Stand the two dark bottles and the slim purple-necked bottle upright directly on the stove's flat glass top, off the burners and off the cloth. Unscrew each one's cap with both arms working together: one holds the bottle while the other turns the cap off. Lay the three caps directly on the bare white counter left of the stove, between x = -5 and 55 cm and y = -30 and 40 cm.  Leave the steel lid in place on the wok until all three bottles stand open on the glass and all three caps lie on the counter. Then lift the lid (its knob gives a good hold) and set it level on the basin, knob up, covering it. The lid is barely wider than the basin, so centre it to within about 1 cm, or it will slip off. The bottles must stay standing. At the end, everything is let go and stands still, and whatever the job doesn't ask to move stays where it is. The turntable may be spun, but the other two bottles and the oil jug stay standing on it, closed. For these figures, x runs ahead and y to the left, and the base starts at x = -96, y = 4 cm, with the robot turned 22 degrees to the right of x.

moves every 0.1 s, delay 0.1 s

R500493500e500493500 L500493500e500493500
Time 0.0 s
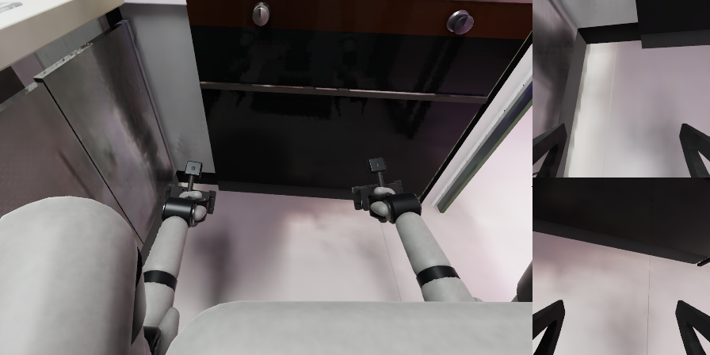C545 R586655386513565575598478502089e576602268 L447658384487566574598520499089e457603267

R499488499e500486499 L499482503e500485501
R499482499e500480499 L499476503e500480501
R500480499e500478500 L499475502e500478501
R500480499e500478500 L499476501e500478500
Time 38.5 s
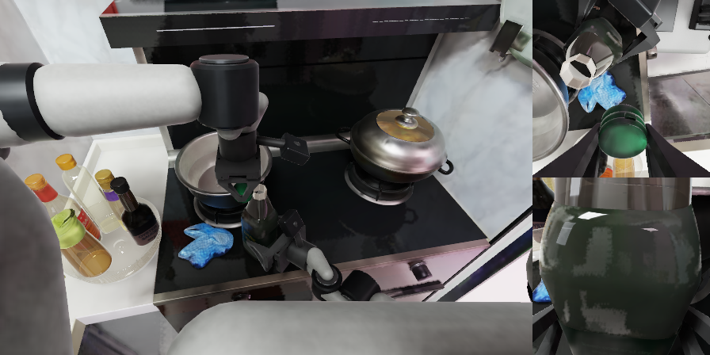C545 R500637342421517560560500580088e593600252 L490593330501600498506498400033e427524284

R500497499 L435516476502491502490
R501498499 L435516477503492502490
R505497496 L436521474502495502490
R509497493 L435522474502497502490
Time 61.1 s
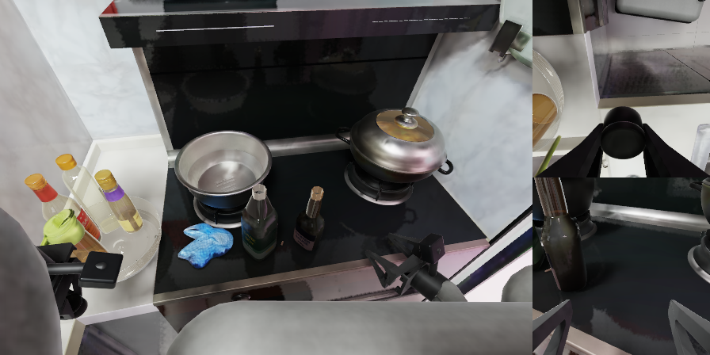C545 R570635334444516581582500557077e624565248 L426612286503600499515498401030e429503220

R509500499 L434528471500499504490
R505500499 L434528475500501504490
R502501499 L437532483500503503490
R502501500 L438534486500503502490
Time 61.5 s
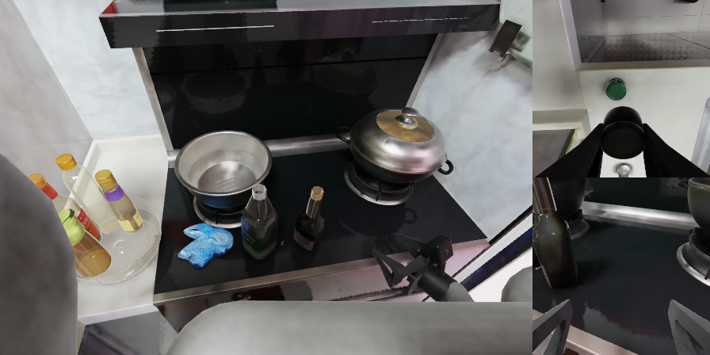C545 R573635334446516582583500555077e624564249 L402623276501600499516499401030e426504227

L446542489500503502490
R502501499 L452547491500503502490
L472550496
L487549497
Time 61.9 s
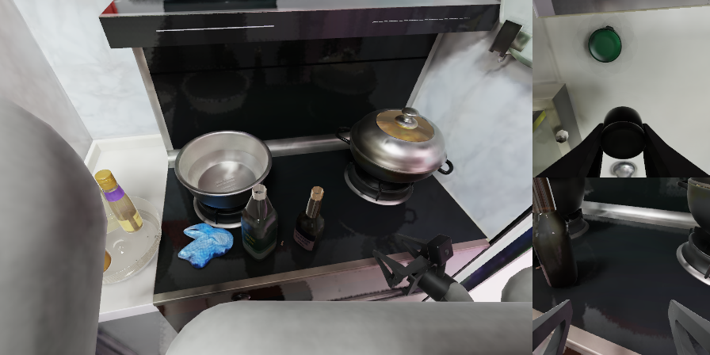C545 R573635334446517582584500555077e624564249 L384637272500600499513499401030e419513245

L496538497
L493526498
L491515499
L489510498501500503490
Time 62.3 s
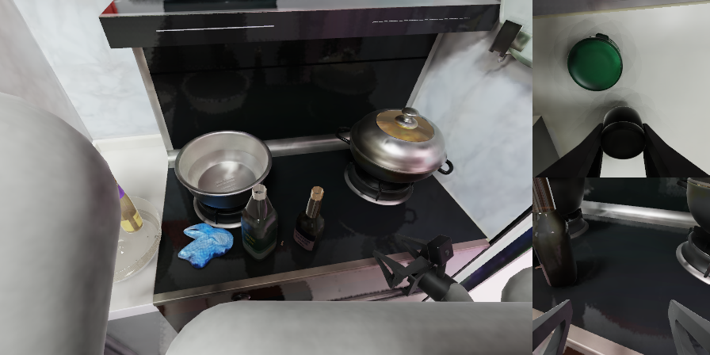C545 R574636334446517583584500555077e624564249 L384654272502600498512498401030e416527257

L490506498501500503490
L490503501502501503490
L489499501502501503526
L488497500501501503526
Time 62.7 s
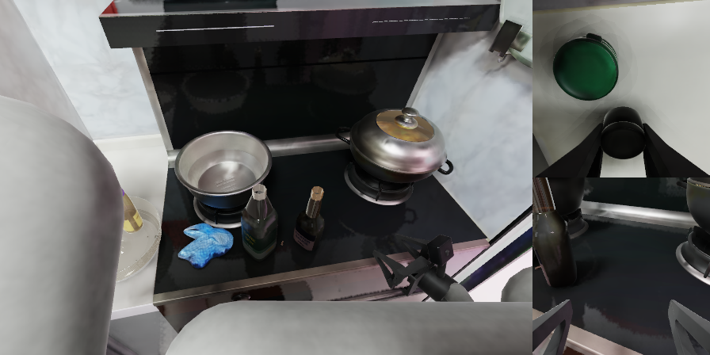C545 R574636334446517583584500555077e624564249 L384657271502600498512498401030e416530258

L488496500501501503524
L489496500501501503505
L493497499
L494498499
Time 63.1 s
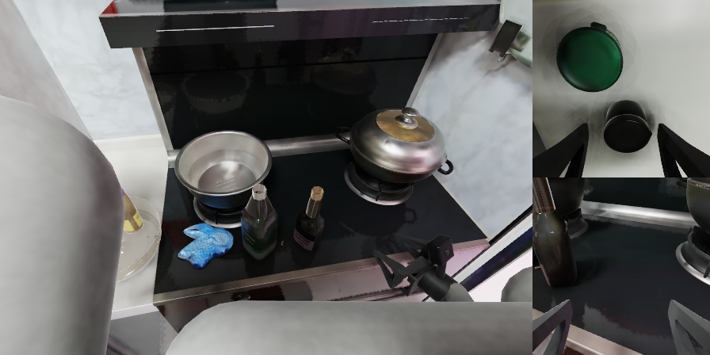C545 R574636334446517583584500555077e624564249 L383657272501600499512499401054e416530258

L496498499
L498499499
hold
hold
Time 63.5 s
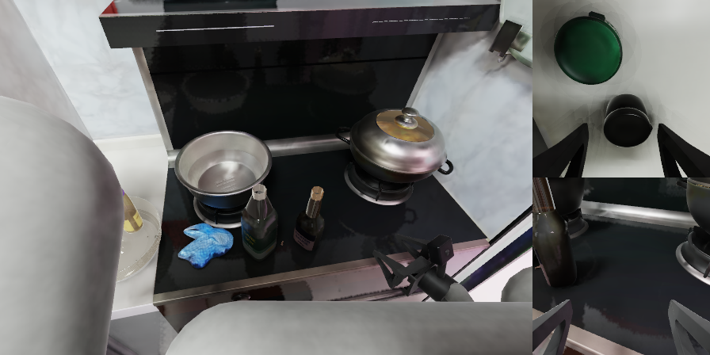C545 R574636334446517583584500555077e624564249 L381657271500600499511500401054e416530258

hold
L500494500
L500488500
L500472501
L498459500
L504446502
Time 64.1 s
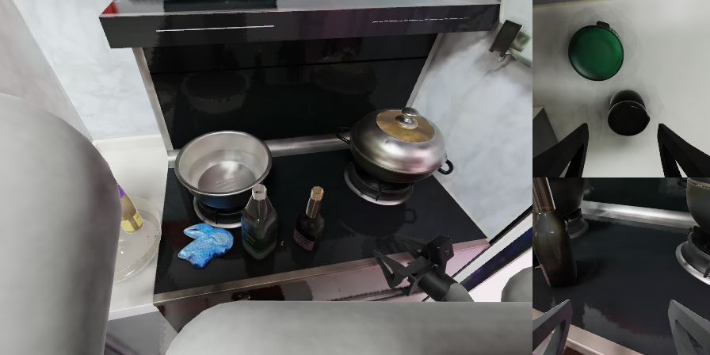C545 R574636334446517583584500555077e624564249 L382651272500600500511500401054e416524254

L513439504
L527440509
L532443511
L539448511
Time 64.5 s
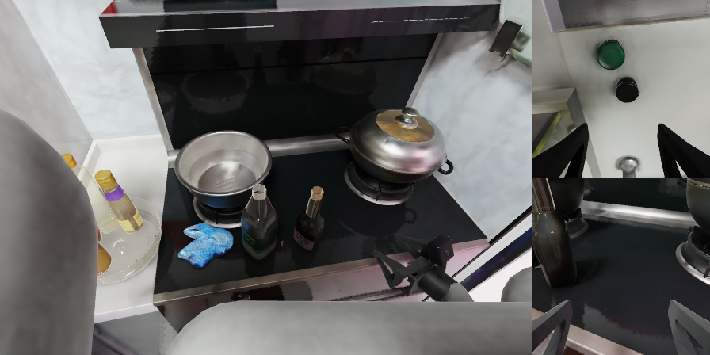C545 R574636334446517583584500555077e624564249 L390629274500600499510499401054e422508236

L538449511
L536450518
L534449526
L531455536e507493490
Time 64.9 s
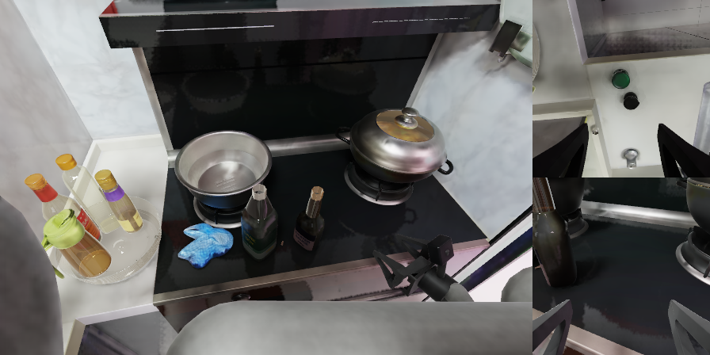C545 R574636334446517583584500555077e624564249 L406610280500600499511499401054e430502218

L529460542501500499500e498494505
L521471547499501499500
L521480551498503498500
L515480562499504499500
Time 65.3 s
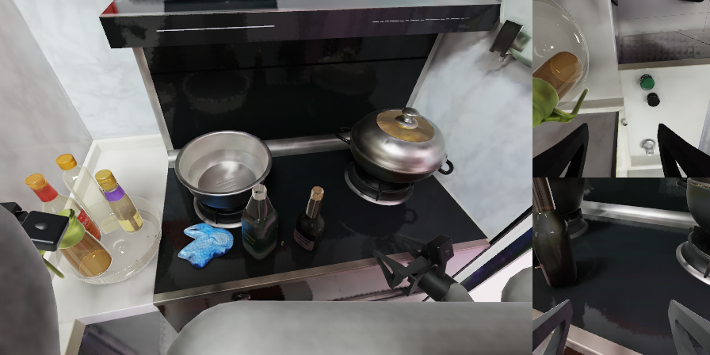C545 R574636334446517583584500555077e624564249 L413596295498600500512501401054e430501218

L510483562499503498500
L507490561498502498500
L507494561498503498500
L505498562498503498500
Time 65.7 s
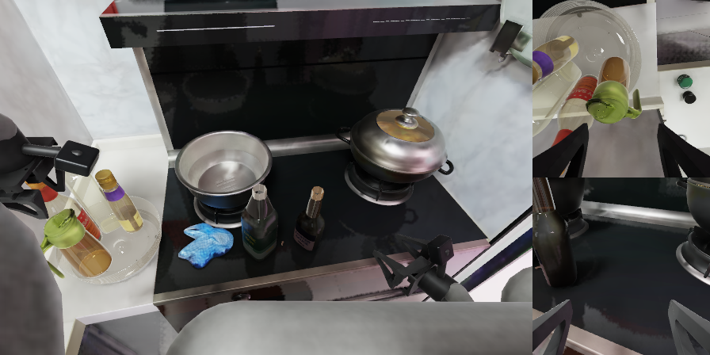C545 R574636334446517583584500555077e624564249 L415588321498600501508502400054e422503236

L503501561498503498500
L503503553498503498500
L505504544498503498500
L504503529498502499500
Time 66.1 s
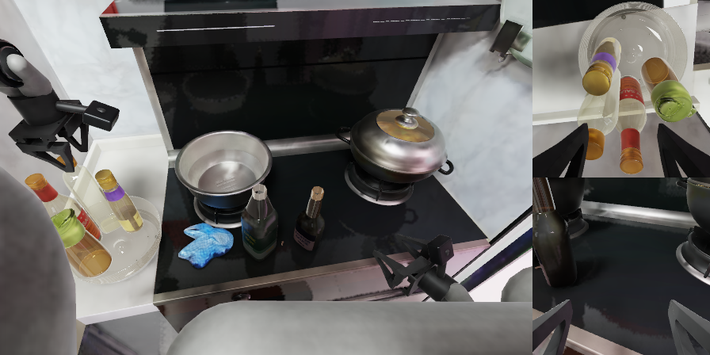C545 R574636334446517583584500555077e624564249 L413586347499600501505501400054e419509258

L503502518
L503502507
L501501502
hold
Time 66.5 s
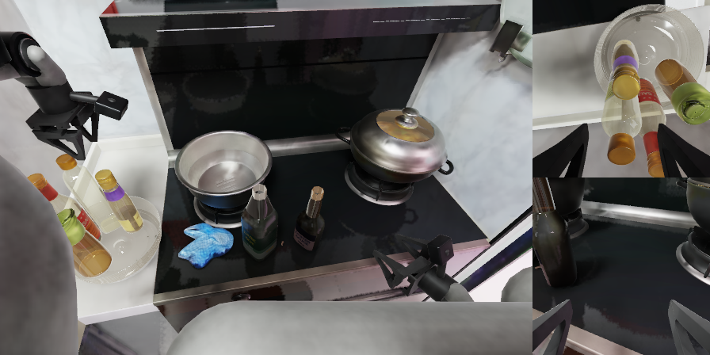C545 R574636334446517583584500555077e624564249 L414587354500600500505501400054e420513265

hold
hold
hold
hold
hold
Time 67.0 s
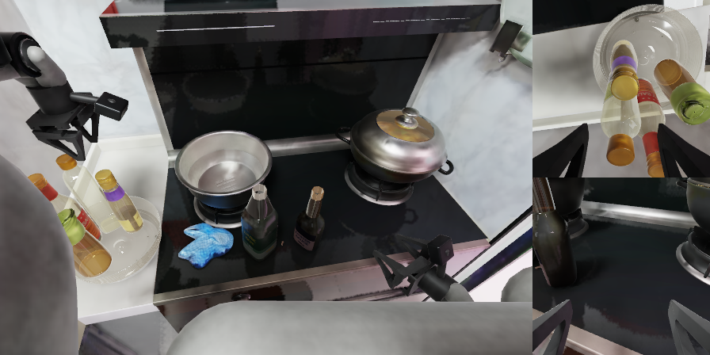C545 R574636334446517583584500555077e624564249 L414587354500600500504500400054e420513266

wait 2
L500503500
L500507499
L501519499
L501528498
L501537497
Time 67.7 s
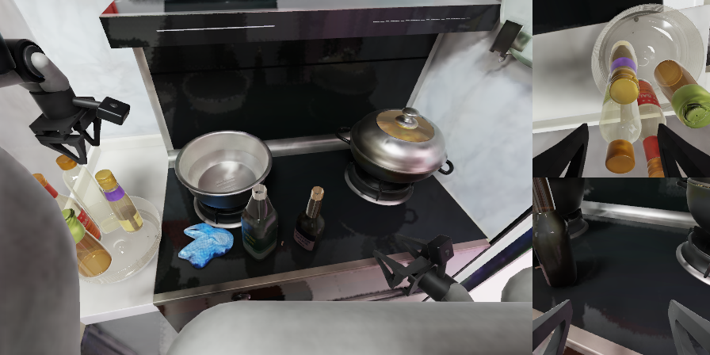C545 R574636334446517583584500555077e624564249 L414589354500600499504499400054e420514266

L500538497
L500530499
L500522500
L500514500
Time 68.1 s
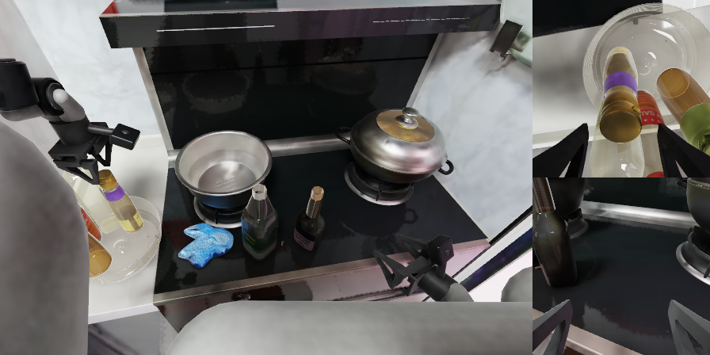C545 R574636334446517583584500555077e624564249 L414604353500600498503498400054e419519269

L499511500
L500507500501500500460
L500504500501500500460
L499501500501500501460
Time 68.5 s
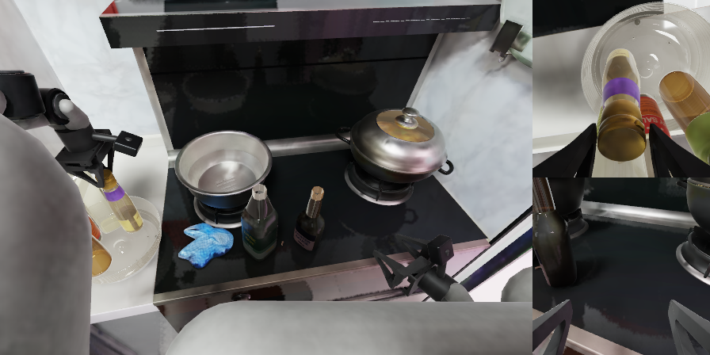C545 R574636334446517583584500555077e624564249 L414607353500600499503499400037e419520270

L499500500500500501468
L500500500500500500468
L501500499500500500468
L500495499
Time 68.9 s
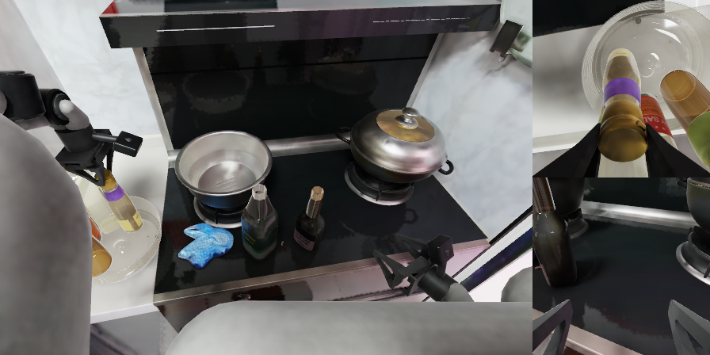C545 R574636334446517583584500555077e624564249 L414607353500600499503499400033e419520270

L500491499
L500481500
L502471502
L500458503
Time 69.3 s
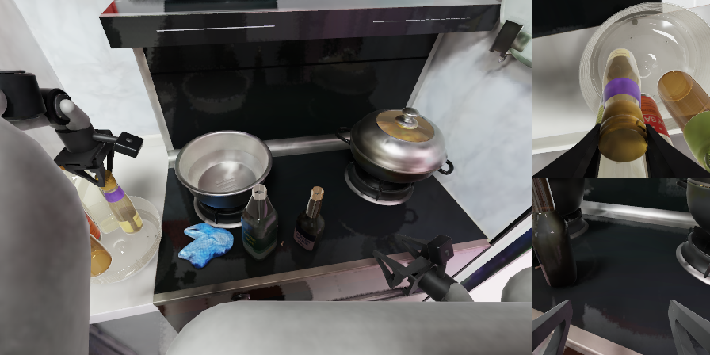C545 R574636334446517583584500555077e624564249 L414606352499600498502498400033e419519269

L499451505
L499459505
L500470504
L501484501
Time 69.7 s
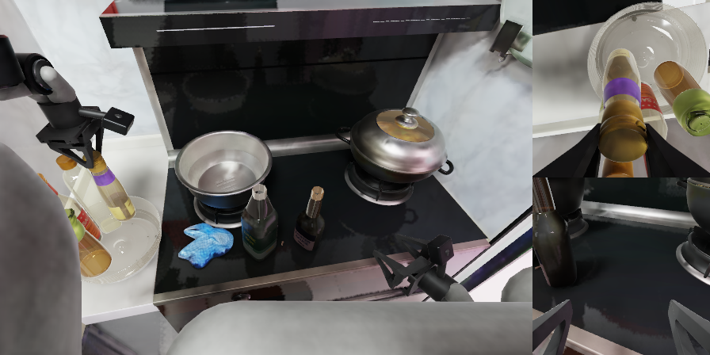C545 R574636334446517583584500555077e624564249 L414593353499600499503499400033e420515267

L501490501
L501491502
L501491502
L501491502
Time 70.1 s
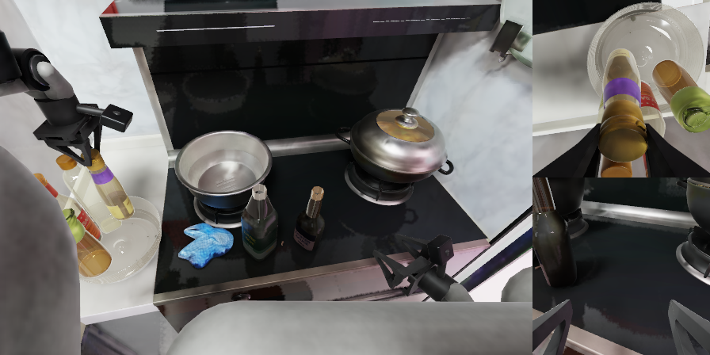C545 R574636334446517583584500555077e624564249 L414592353499600498503498400033e420514266

L500492503
L501495502
L501498500
hold
